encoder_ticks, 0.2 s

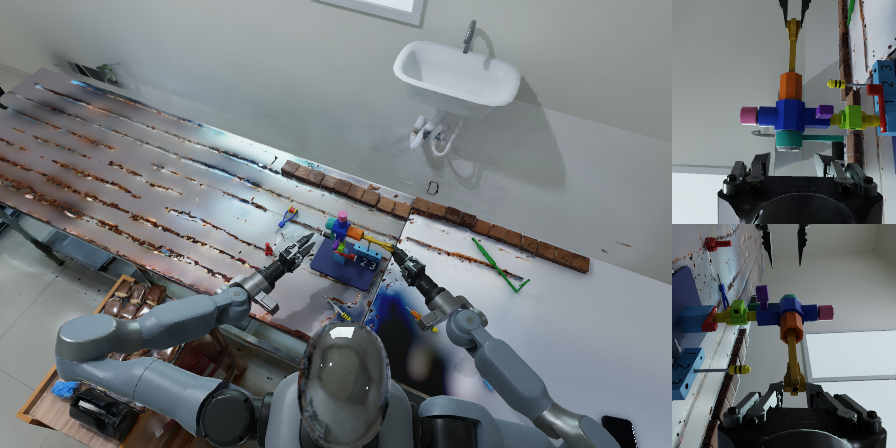R joints -62 21 12 124 -26 2 6, 501 -133 195, 78 63 -1, 5 -5 100, 24. L joints 139 16 -77 -121 9 9 -31, 518 109 193, 76 -64 2, 0 -3 -100, 49. Camera -125 12 1229, 56 2 -83, 7 -100 2
1341,2284,2184,3458,1755,2067,2111,24,3628,2236,1171,667,2152,2146,1692,49

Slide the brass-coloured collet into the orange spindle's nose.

1353,2294,2176,3459,1751,2064,2101,11,3628,2236,1171,667,2152,2146,1692,50
